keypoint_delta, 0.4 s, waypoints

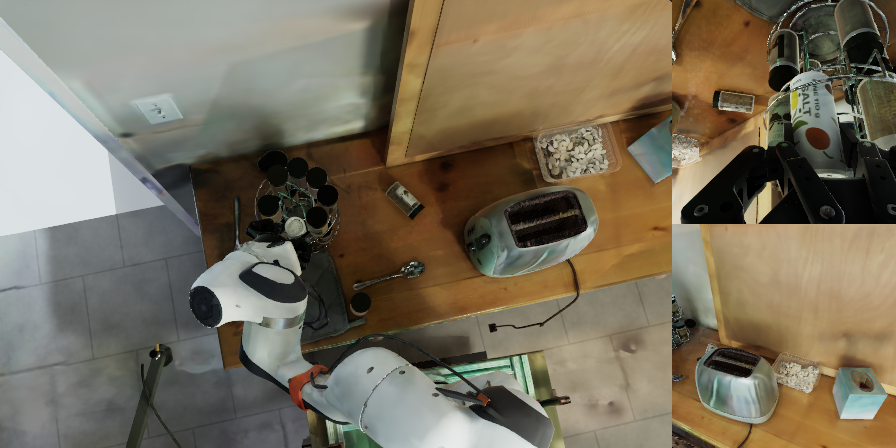R -79 1234 271, 35 78 52, -84 1 54, 42. Camera 1448, 0 97 23, 100 0 0

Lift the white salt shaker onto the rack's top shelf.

R497509503465499524532498481
